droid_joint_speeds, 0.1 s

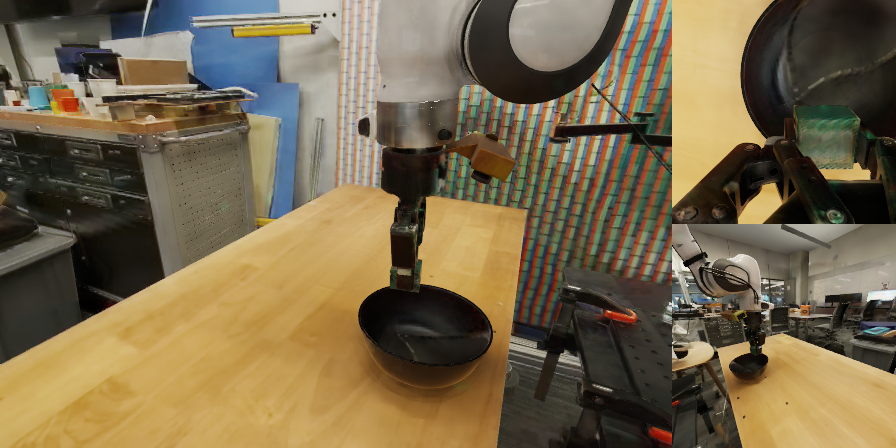R joints 10 5 5 -144 -1 147 7, 441 118 118, -3 -1 -100, -16 99 0, 40. Camera 337 530 355, 42 -83 -38, -89 -46 1

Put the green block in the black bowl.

[0.02, -0.04, 0.03, -0.07, 0.02, 0.04, 0.05, 1.00]
